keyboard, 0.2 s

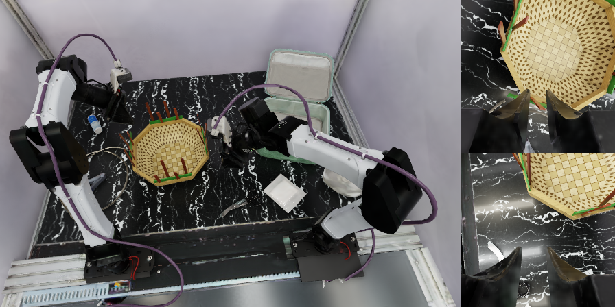R -33 683 405, -80 60 2, 3 1 100, 29. L -330 657 549, 68 70 22, 54 -26 -80, 21. Camera 848, -1 85 53, 100 1 0

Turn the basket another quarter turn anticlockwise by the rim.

L> f33 w24 k6 q6 l1 z26
